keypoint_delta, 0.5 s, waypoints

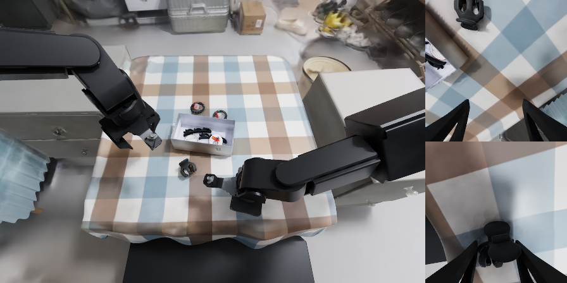R 85 520 117, -1 100 0, 23 0 97, 46. L -182 416 249, 1 100 1, -69 1 -73, 65. Base. Camera 545, 0 87 49, 100 0 0

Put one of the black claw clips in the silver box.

R499459511515499510494501476 L501500500495500498502500504 B500500500
